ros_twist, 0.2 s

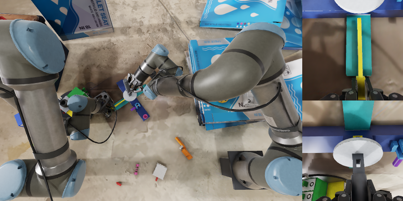R 425 125 111, -41 57 -71, -81 -58 0, 24. L 335 248 37, 19 -24 -95, -81 -59 -1, 13. Camera 75 7 945, 33 -1 -94, -1 -100 1

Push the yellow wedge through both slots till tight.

right_twist: {linear: {x: 0.000, y: 0.000, z: -0.011}, angular: {x: 0.00, y: 0.00, z: 0.00}}
right_gripper: {position: 0.000}
left_twist: {linear: {x: 0.000, y: 0.000, z: 0.000}, angular: {x: 0.00, y: 0.00, z: 0.00}}
left_gripper: {position: 0.000}
